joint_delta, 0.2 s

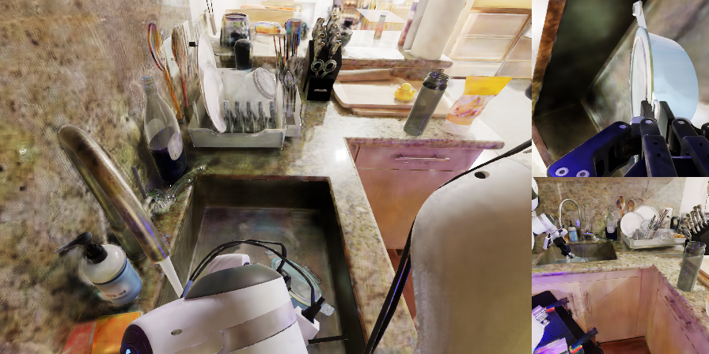R joints 65 55 -8 -74 -22 95 60, 409 441 127, 14 -69 -71, -5 72 -70, 11. Camera 247 611 669, 59 -43 -68, -58 -82 2

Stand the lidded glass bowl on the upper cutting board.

R506494493499497494505489
